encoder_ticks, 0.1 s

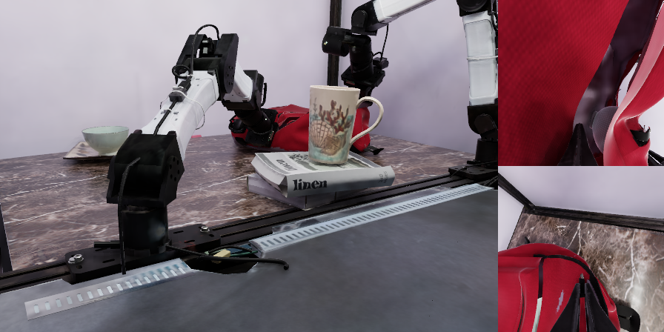R joints 23 100 80 -59 36 94, 371 -371 138, 33 -50 -80, -94 -28 -21, 9. L joints -46 155 128 -7 12 -78, 468 -122 28, 41 -72 -56, 24 -51 83, 0. Camera -552 563 269, 83 -49 -25, -51 -86 -1
2310,3190,2958,1379,2461,3114,9,1529,3816,3499,1968,2189,1155,0

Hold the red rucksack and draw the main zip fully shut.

2244,3123,2910,1457,2332,2938,0,1539,3817,3495,1943,2180,1154,0
